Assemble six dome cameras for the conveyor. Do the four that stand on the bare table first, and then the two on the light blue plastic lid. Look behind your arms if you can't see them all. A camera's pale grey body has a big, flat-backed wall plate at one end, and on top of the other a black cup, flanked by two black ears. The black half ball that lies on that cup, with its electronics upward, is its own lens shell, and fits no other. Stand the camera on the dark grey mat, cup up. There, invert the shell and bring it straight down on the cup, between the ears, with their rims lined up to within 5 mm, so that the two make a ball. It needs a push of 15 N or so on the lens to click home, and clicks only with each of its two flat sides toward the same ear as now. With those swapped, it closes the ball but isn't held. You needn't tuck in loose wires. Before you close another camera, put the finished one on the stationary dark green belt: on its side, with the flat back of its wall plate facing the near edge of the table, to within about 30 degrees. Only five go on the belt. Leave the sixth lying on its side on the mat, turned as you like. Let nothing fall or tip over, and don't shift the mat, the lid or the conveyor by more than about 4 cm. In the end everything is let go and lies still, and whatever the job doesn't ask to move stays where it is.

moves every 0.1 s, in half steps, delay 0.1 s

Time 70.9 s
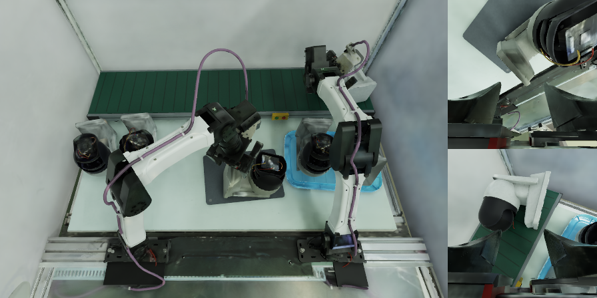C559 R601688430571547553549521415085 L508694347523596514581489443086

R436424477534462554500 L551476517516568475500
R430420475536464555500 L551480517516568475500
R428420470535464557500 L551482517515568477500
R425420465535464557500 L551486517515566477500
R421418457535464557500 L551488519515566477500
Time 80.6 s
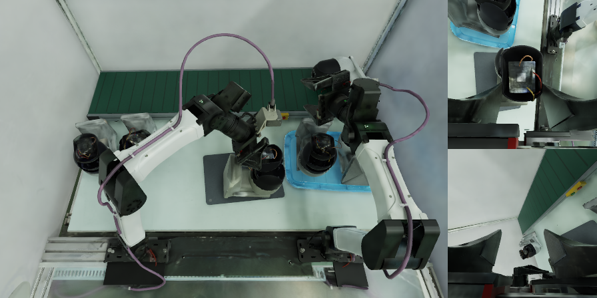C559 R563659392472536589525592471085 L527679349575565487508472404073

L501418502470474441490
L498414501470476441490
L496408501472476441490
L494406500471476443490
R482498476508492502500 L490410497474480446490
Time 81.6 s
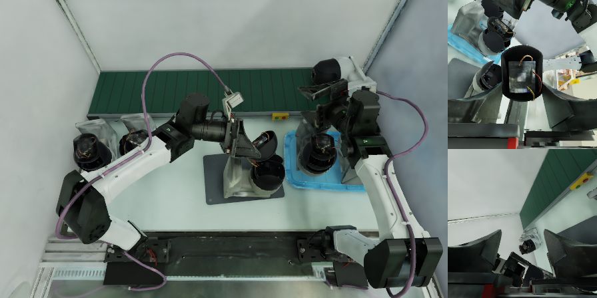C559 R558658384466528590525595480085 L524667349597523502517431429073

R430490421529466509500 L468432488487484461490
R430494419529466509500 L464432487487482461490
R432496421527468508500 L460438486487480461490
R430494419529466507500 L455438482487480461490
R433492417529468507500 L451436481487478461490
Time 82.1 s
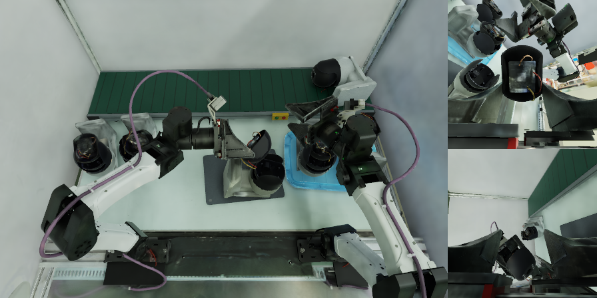C559 R547656370450512586523597500085 L519662344599507509511419442073

R438496421527468506500 L449438481486478462490
R437496418527468506500 L448440478486476462490
R439496419527470506500 L446442478487476461490
R440500421527472506500 L446450480484476462490
R442502422527472506500 L459458490490482470490
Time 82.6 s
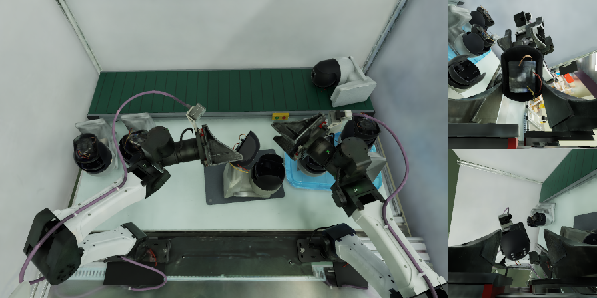C559 R535654354434496575517597520085 L511656338598492519502411454073

R450502431527478506500 L475464501496486478490
R455504441526482504500 L487472509502490486490
R466506454522488502500 L491482510505492491490
R471504472520492502500 L491486508506492493490
R471506485516496501500 L491488508506492493490
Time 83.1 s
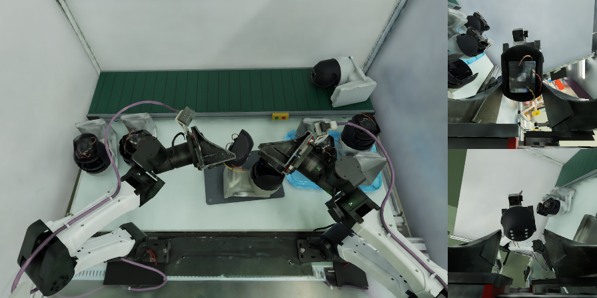C559 R525652341423484561508594534085 L508653337596486524497409458073

R472508489515496500500 L492490506506494493490
R471510491513496500500 L493492504506496495490
R476516497509498497500 L493492502
R478518498507498496500 L496492501
R480518496507498496500 L498496499
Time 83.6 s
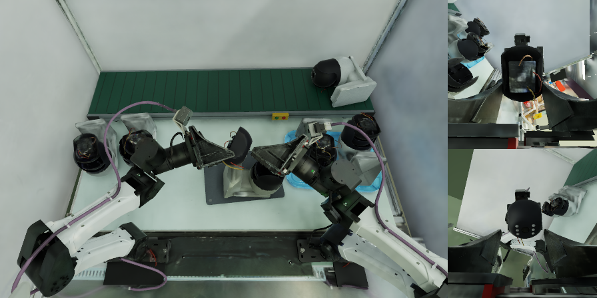C559 R520649338421478557504591541085 L508651338595482526495410456073

R481516494509498497500
R481514492509498498500 L500504500
R487514494507498498500 L500504500
R490516497507500498500
R496518499506500495500
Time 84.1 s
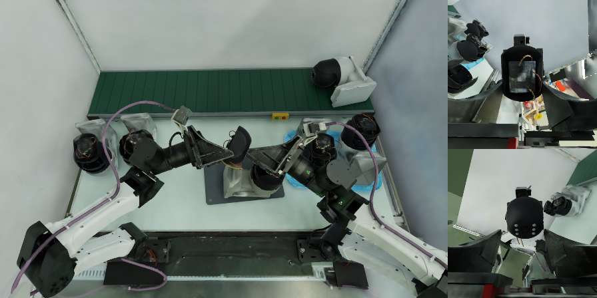C559 R517649338420476555503590543085 L507651338595481526495411455073

R496520499504500495500
R496522499
R497522497
R497522497
R497518497
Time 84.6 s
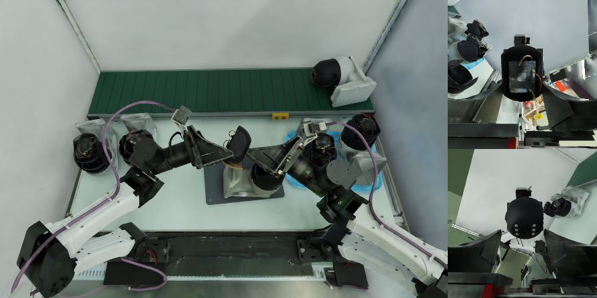C559 R517649338420476555504590544085 L507651338595481526495411455073

R497510497
hold
hold
hold
hold
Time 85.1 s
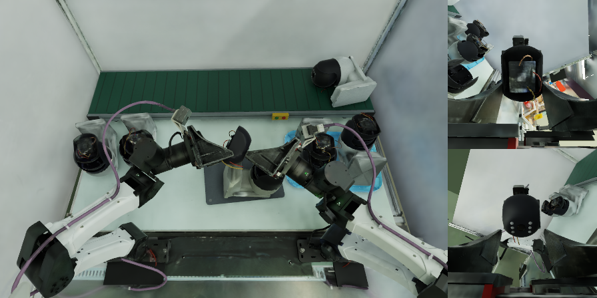C559 R517651337420477555505589545085 L507651338595482526495411455073

hold
hold
hold
R501500496503502505500
R502500492504506507500
R502500494504506507500
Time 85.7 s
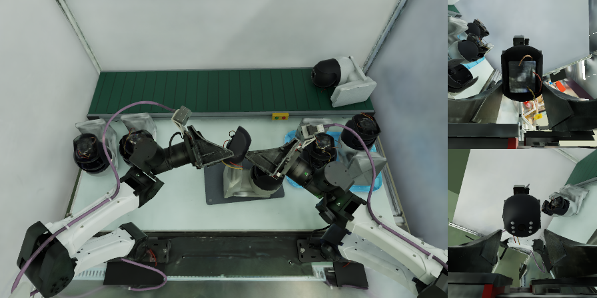C559 R517652337420476555504589545085 L507651338595482526495410456073

R504494501503506505500
R508486507503506505500
R507486506503506505500
R499486510501504502500
R494486513
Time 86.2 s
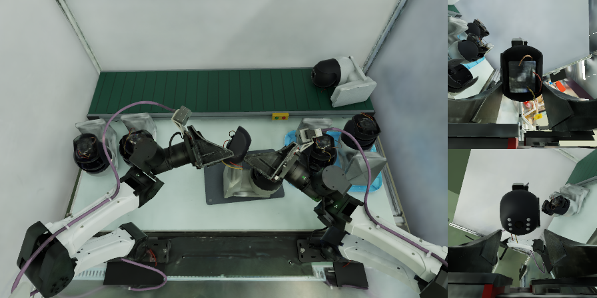C559 R516653336420475555503589545085 L507651338595482526495410456073

R490486514500502500500
R486482512500500500500
R486476512
R486466511502500501500
R487466509 L503500497
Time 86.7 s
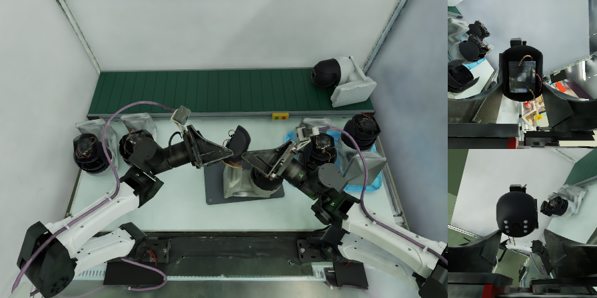C559 R514654338421477556505590544085 L507651339594482528496410456073

R490470505 L504500495
R494478505 L502500494
R497482503 L501500496
R499484504 L501498496
R499484504 L501498496
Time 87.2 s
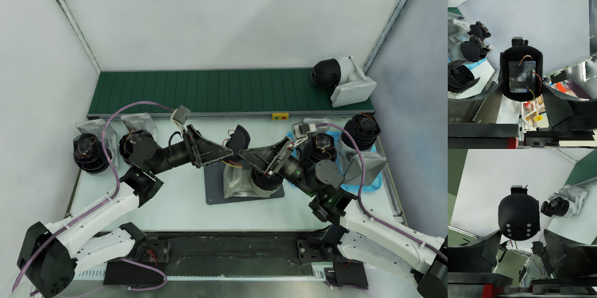C559 R513652339420477556505590544085 L507651339594482528496410456073

R499484504 L501498496
R499484504
R499488502
R500496500
hold
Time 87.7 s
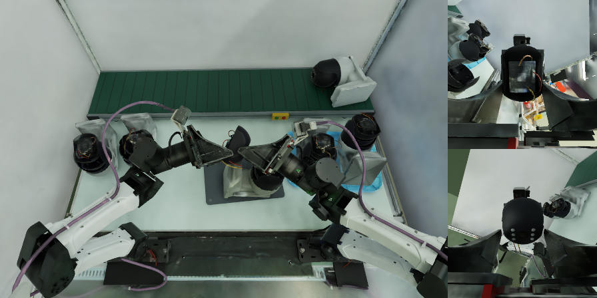C559 R512650340421476556505590544085 L507651339595482527496410456073

hold
hold
hold
hold
R501500498500498500460
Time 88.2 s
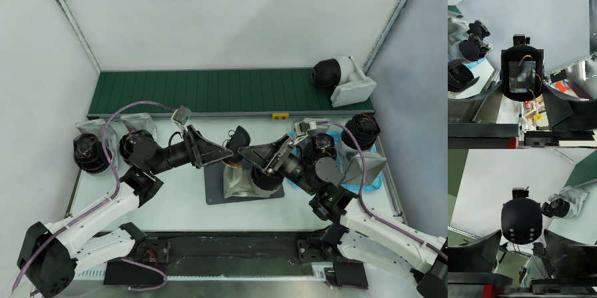C559 R512651340421477557505590544085 L507651339595482527496410456073

R501500498500498500460
R501500498500498500460
R500500500500500500460
R500500500500500500460
R500500500500500500460
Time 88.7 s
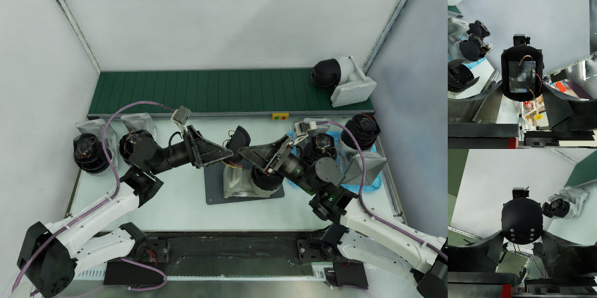C559 R512650340421477556505590544073 L507652339595482527496410456073

L500498500500500500514
L500498500500500500514
L500498500500500500514
hold
R501492498
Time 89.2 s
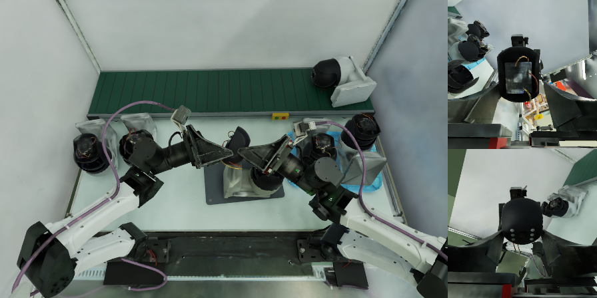C559 R512651340420478557506590543073 L507651338595482527495411455086

R501494498
R501494498
R501494498 L471508498499498504490
R501494498 L441514495500498506490
R502494499 L415520491503498509492
L431520488502500507500
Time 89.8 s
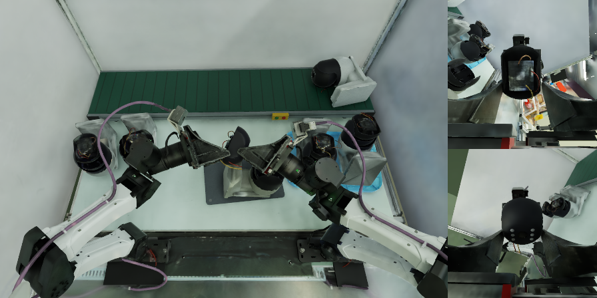C559 R512650339420477556505590544073 L503651339594482528497411454077

R516514501503496489490 L448530505506502521500
R530524497507490475490 L462546530506500537500
R534532498513484462490 L458552556508494550500
R529534494516478455490 L452540569515490555500
R514534489517470449490 L454542561519494556500
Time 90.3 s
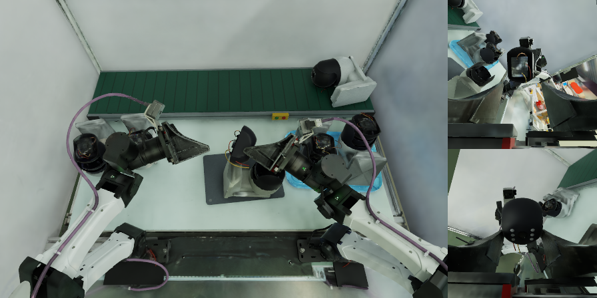C559 R517653342419483555514587547073 L491649343594489533510417445077

R510538488516466446490 L455552560516494557500
R509544490517466444490 L451558560516494557500
R511550491515466444490 L447558559516494557500
R514552489515466444490 L442556562516496557500
R516552488514466446490 L438554561516496557500
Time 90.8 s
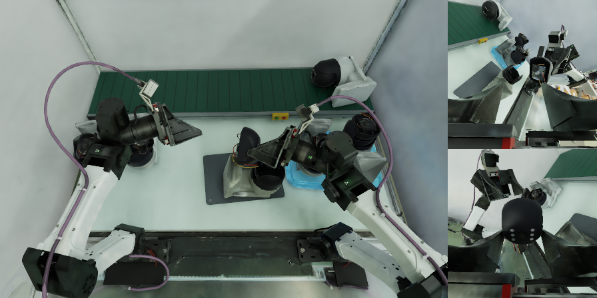C559 R520657344410503544531574560073 L483652358590513541539433436077

R515540486510474459490 L452546540510498543500
R515540486508474461490 L448548541508498542500
R516542488508476461490 L445550544508500542500
R515534492506478466490 L447538545507498538500
R519532493506480466490 L443542552507500540500
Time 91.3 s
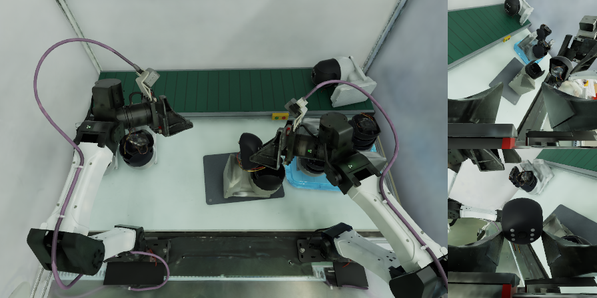C559 R523662345409523533541558570073 L474656369584530546555453431077

R520536489506478466490 L439546551505504539500
R520530489506480466490 L439540551505504539500
R517530491506480466490 L431544555503506539500
R520532489506480466490 L431548548501510538500
R521532492506482466490 L428546552501512540500
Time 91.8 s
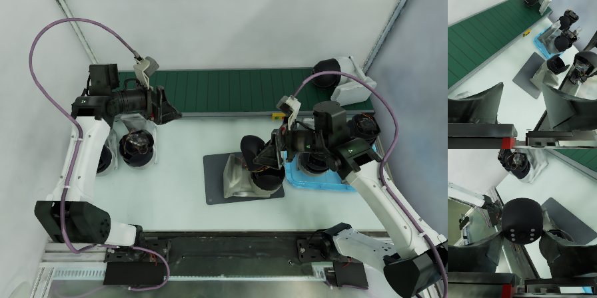C559 R525665346412539528544544578073 L464660382576544548563471428077

R519528493502486473490 L445540531498510529500
R519528493502486473490 L446544528495512530500
R519528493502486471490 L443544525493514529500
R518526495503486468490 L432540538497514532500
R521528494507484464490 L421554539493516536500
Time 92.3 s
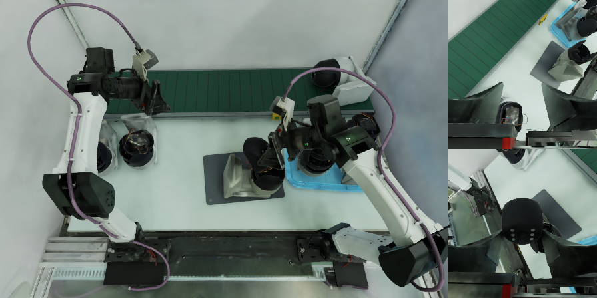C559 R528669347418551524544532584073 L454663393569555547563487423077

R521532492508482461490 L418564530490518539500
R522532490505482464490 L428558518489520536500
R523534492505482462490 L426562509489522536500
R525534493506482460490 L424566502489524538500
R521530492505484464490 L433560494488522532500
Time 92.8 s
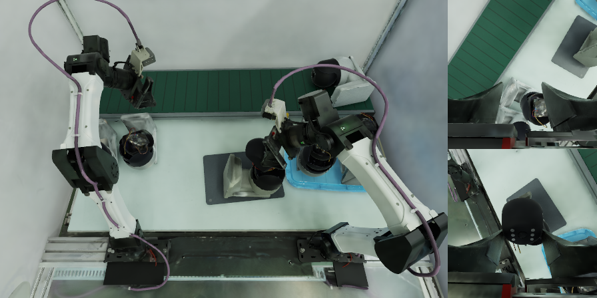C559 R531673349428566522542515590073 L441671403559569542557502418077

R523530492505482462490 L430564491488524534500
R527530493506482458490 L427568486487526536500
R525526493505486464490 L438558484487522530500
R525528493505486464490 L434560484487522530500
R527528493504486466490 L436560483485522529500
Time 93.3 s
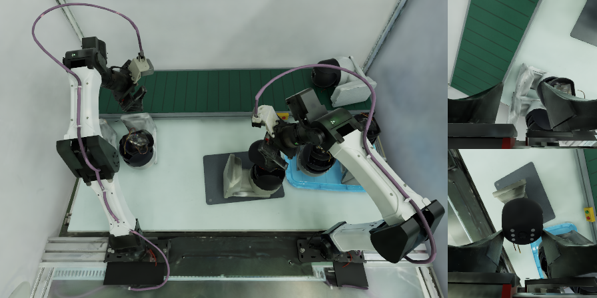C559 R533677351441578522534499594073 L429680406547581535544513411077

R525526493504486466490 L438556484488522528500
R519520493500490473490 L453546482485516521500
R517516491499492477490 L460542480487514517500
R517514491498494479490 L465540479485512514500
R516514490498494480490 L466538480486512512500
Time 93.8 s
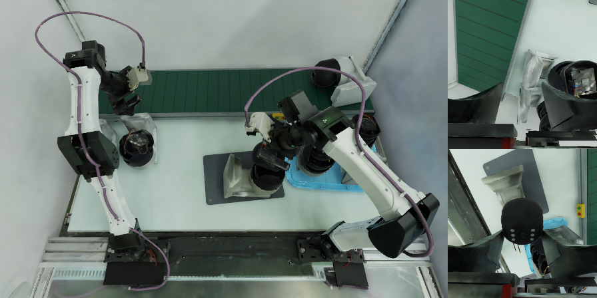C559 R536680352453585523527489596073 L421686407537587531532519407077

R514514488497494482490 L466540480484510510500
R514512489496494484490 L471540479485508508500
R512510489496494484490 L473538477486506506500
R512510489496496486490 L476536476486506506500
R510512488496496486490 L475538478486506506500
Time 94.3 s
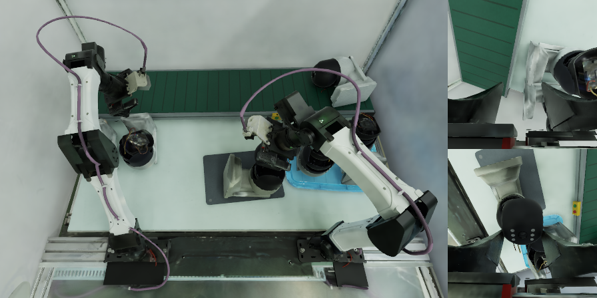C559 R537681353459588525523484596073 L417688407532590529525521406077

R510512486495496488490 L479534481486504504500
R508510486493498489490 L483530480487502502500
R509510484492498491490 L487530480485502500500
R507510483490498493490 L489530480486500498500
R507508483491498495490 L492530479487500496500
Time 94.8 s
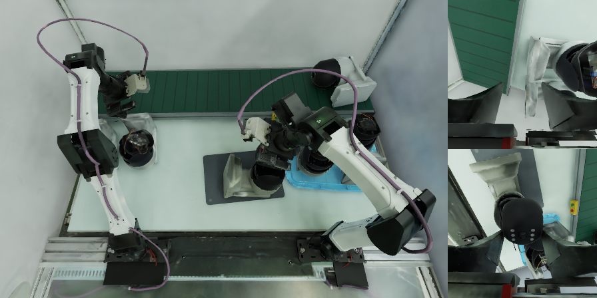C559 R538681353462589526521481596073 L415689407529592528522522405077

R505506485491500495490 L492528479485500495500
R503504489494500498490 L493526481487500496500
R500502492 L498516485490500497500
L505506489495500496500
L507498490
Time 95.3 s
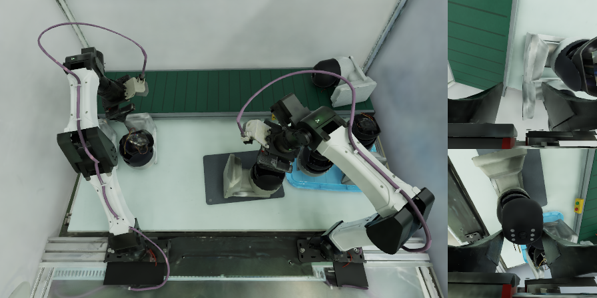C559 R539682351464591523520484597073 L413693406529593523522517404077

L506494493
L506492495
L505492497
L504492501
L504490501
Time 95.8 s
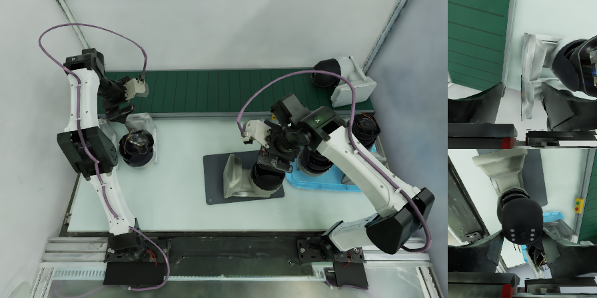C559 R539682351465591522520484597073 L413694405530593522522515404077

L504490501
L504490501
L504490501
L502492501
L502492501
L502492501
L501492498
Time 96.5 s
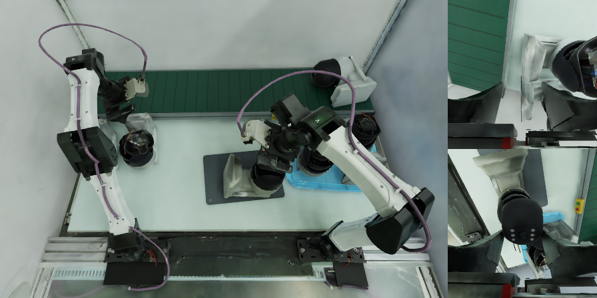C559 R539682351464591522520484597073 L413694405531593522522515404077

L500496500
hold
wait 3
R502510501501498496490
R504518501502498494490
R504518501502498494490
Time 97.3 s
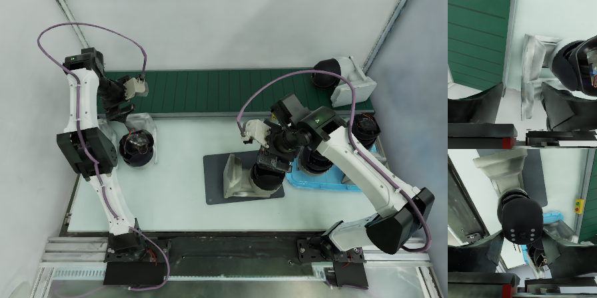C559 R538683351464591522520484597073 L413693405530593523522516404077

R504512501502498494490
R503502503
R503500505
R503510503
R503518503
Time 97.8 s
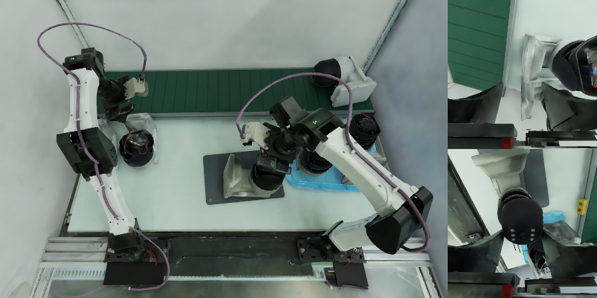C559 R538685351465591521520485597073 L413693405530593523522516404077

R504526501
R506524502
R503516503
R503506505507500498490
R503502505
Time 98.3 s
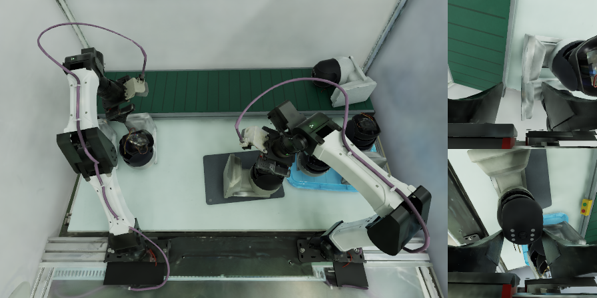C559 R539689350465591521519485597073 L413693405530593523522516404077

R503502503
R503502503
R501500496501500498490
R501500490
R500500485
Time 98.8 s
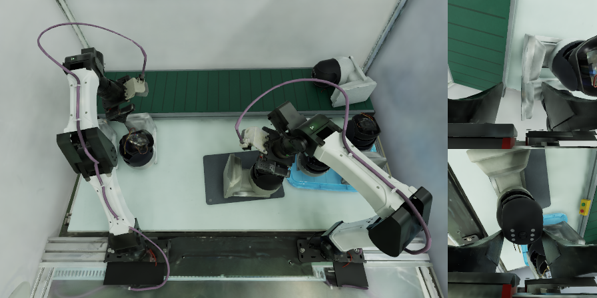C559 R538689350465591522519484597073 L413693405530593523522516404077

R501500482498500499490
R502500486
R503500490
R504500493
R504502493
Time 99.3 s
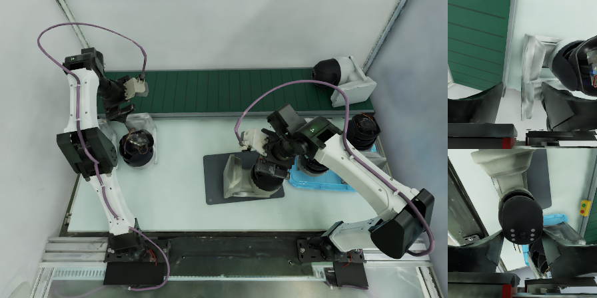C559 R538689349465591522518483597073 L413693405530593523522516404077

R504502493
R504502493
R504502493
R504502493
R504502495
R504502495
R503502497
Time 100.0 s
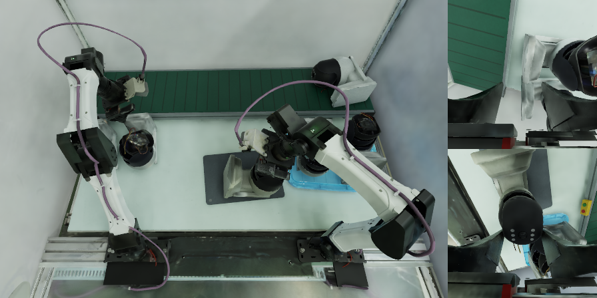C559 R538689348465591522519484597073 L413693405530592523522516404077

R503502497
hold
hold
hold
hold
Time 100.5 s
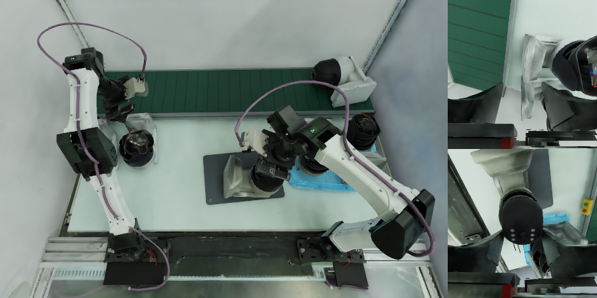C559 R538689348466591521519484597073 L413693405530592523522516404077

hold
R502504501
R504508501498498499490
R506510502494498500490
R505510506491498502490
R502510507486496504490
R500510508484494504490
R497512511480492504490
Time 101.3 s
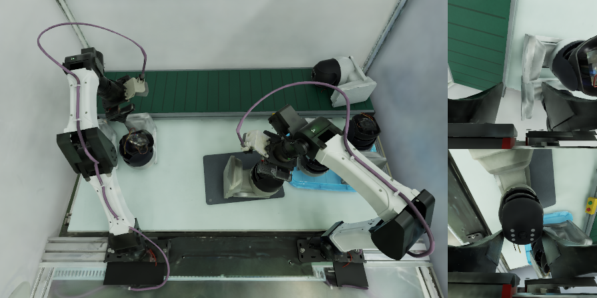C559 R540690347466592518519488597073 L413693405530592523522516404077

R492510512480492504490
R489506516483492507490
R489504517484492510490
R489502516489492509490
R490500514491492508490
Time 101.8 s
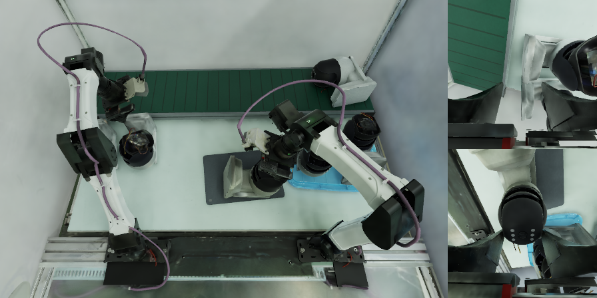C559 R540693348465593508518498598073 L413693405530592523522516404077

R492498512494494505490
R493496510497494503490
R495496511497496503490
R495496509
R495496509
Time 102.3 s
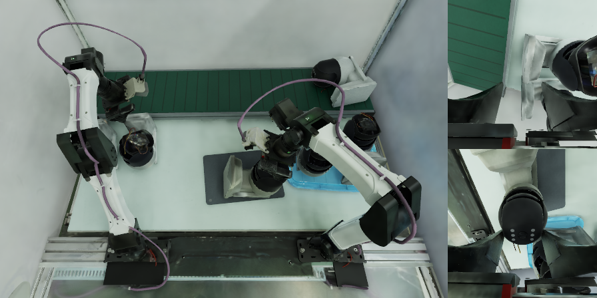C559 R540694349464593505516501599073 L413693405530592523522516404077

R495496509
R496496507
R495496503
R496498501
R496498499
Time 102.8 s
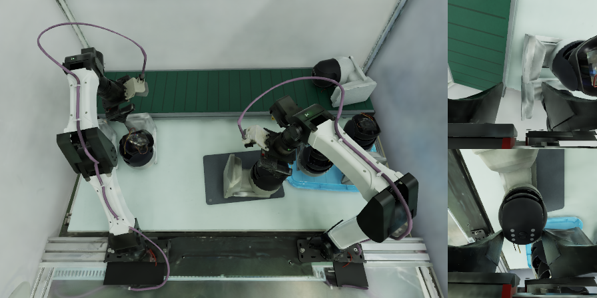C559 R540694350463593504515502599073 L413693405530592523522516404077

hold
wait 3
R498498499499500502514
R498498499499500502514
R500498500500500500513
hold
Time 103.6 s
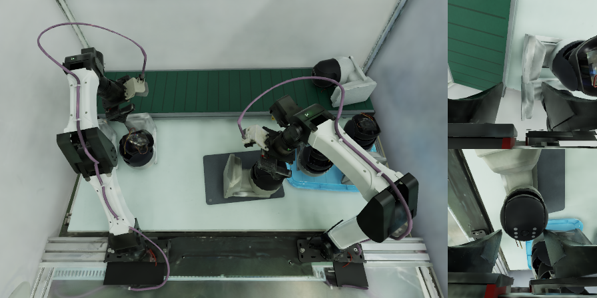C559 R539693350462592503515503599084 L413693405530592523522516404077

R506502502
R506502502
R506504502
R506486502
R505470504
R507456506
R507454504
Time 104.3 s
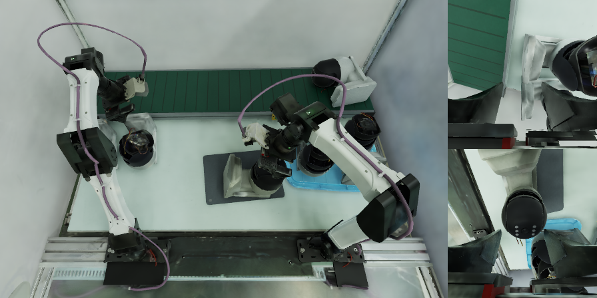C559 R538690350461592504515502599085 L413693405530592523522516404077

R511476499
R512496495495502494500
R512508495495502494460
R511510499497502495460
R508510500497502495460
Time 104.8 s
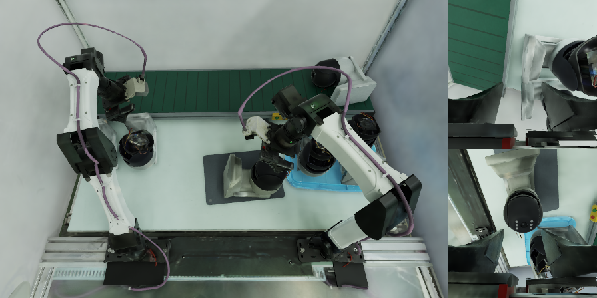C559 R538684350461592505515501599062 L413693405530592523522516404077

R508510500497502495460
R508510502499500496460
R506510502499500496471
R504508501499500498494
R502508499
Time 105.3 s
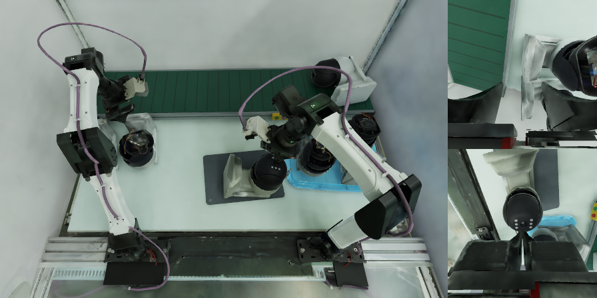C559 R539684350462592505515501599000 L413693405530592523522516404077

R502506499
R501504498
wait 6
R500506500
R502512501
R501516502
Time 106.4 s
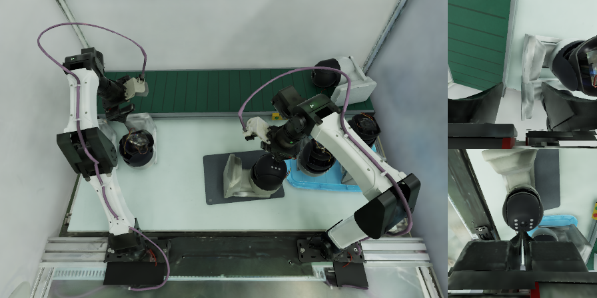C559 R540686350463593503515503599000 L413693405530592523522516404077

R500514506
R499510510505500504500
R498508512507500504500
R497508511507500504500
R493506510507500504500
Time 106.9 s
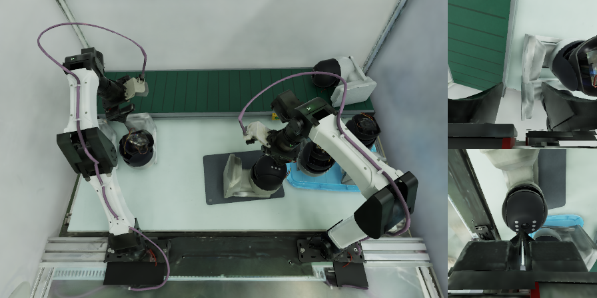C559 R541690349464593501515505599000 L413693405530592523522516404077

R493502510509500505500
R493502508509500505500
R494504505507500504500
R494504505508500507500
R494510505507500504500
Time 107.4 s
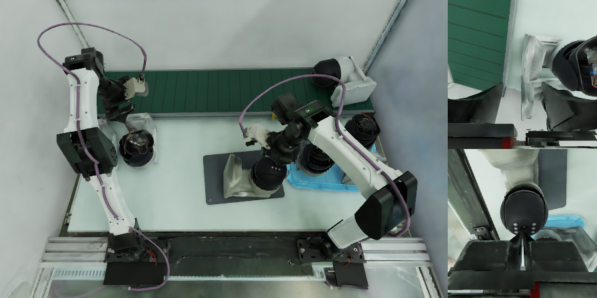C559 R541692350464593501515504599000 L413693405530592523522516404077

R495514503505502504500
R494518500
R496522501
R496524501
R494524500
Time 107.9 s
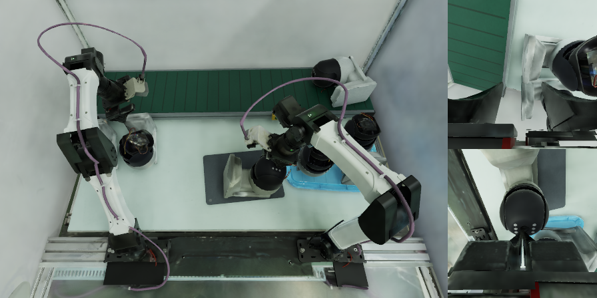C559 R541693349463593504515502599000 L413693405530592523522516404077

R492528498
R492534498
R493538496
R493536496
R500500500500500500500
